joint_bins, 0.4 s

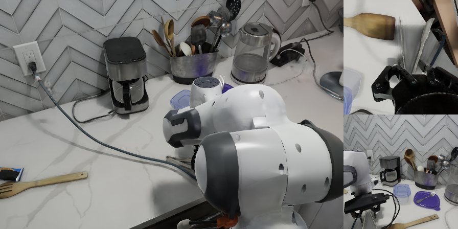R joints 6 -13 -18 -149 -5 137 -63, 415 -91 21, -1 0 -100, -81 58 0, 61. Camera -231 202 896, 70 -21 -68, -29 -96 0

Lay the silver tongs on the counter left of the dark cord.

128 128 128 128 128 128 128 179
